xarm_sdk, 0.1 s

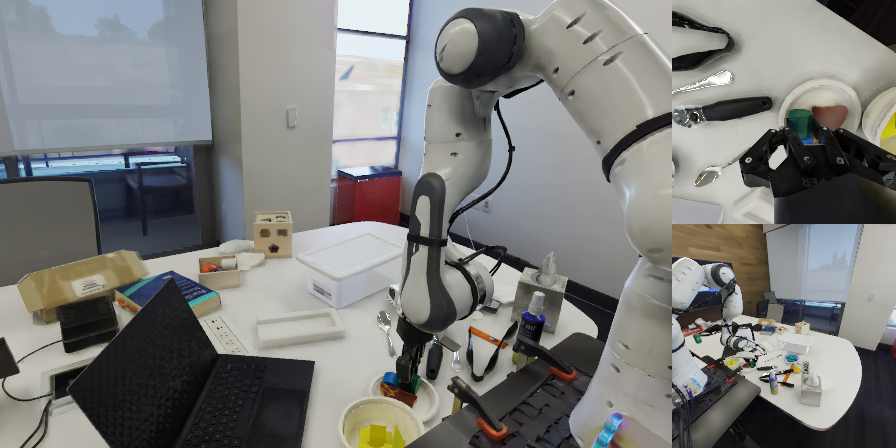R 382 -2 28, 0 -1 -100, -42 91 0, 40. Camera -93 583 650, 74 -57 -34, -60 -80 4
arm.set_servo_cartesian([381.7, -2.4, 28.5, -179.8, -0.4, -155.4])
arm.set_gripper_position(387)

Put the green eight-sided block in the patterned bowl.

arm.set_servo_cartesian([376.5, -5.4, 57.6, -179.8, -0.4, -155.5])
arm.set_gripper_position(0)
